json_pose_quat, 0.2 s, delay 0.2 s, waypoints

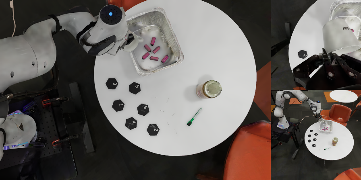R 581 233 214, 2 0 -100, 100 7 2, 9. Camera 564 -71 1207, 2 9 -100, 96 -28 0
{"arm": {"position": [0.581, 0.233, 0.214], "rotation": [0.008, 0.683, 0.730, 0.006], "gripper": 0.009}}

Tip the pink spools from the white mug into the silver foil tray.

{"arm": {"position": [0.527, 0.228, 0.224], "rotation": [0.114, 0.660, 0.740, -0.058], "gripper": 0.000}}
